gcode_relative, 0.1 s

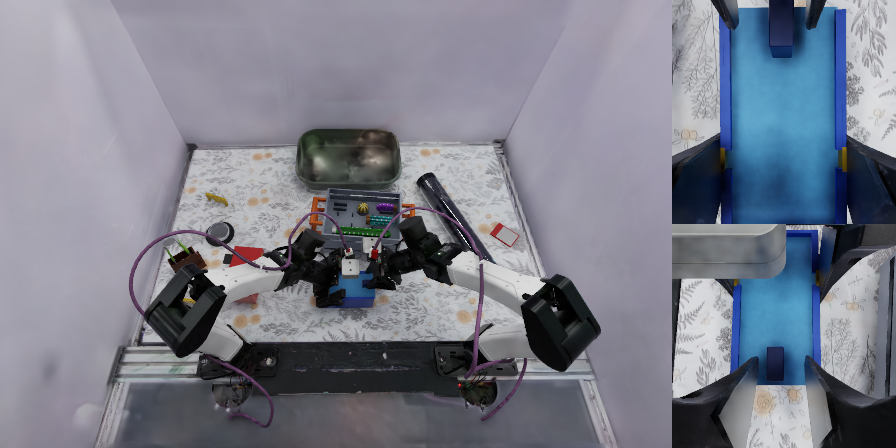R 191 -37 98, 0 84 -54, 100 0 -1, 40. L 185 37 48, 0 -76 -65, -100 -1 1, 82. Camera -196 38 975, 54 1 -84, 0 -100 -1

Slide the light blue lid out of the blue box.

T1 G91 G1 X0.0 Y0.0 Z0.0 A0.0 B0.0 C0.0 S40.1
T2 G91 G1 X0.0 Y0.0 Z0.0 A0.0 B0.0 C0.0 S59.5
